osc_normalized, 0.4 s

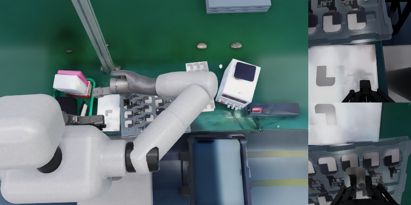R 303 -146 72, 8 0 -100, 100 2 8, 16. L 186 -25 12, 0 -62 -78, -100 0 0, 0. Camera -51 -267 1243, 27 0 -96, -3 -100 -1

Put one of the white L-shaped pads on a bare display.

[-0.188, -0.617, -0.016, -0.005, -0.119, 0.033, 0.73, 0.000, 0.000, 0.000, 0.000, 0.000, 0.000, 1.00]
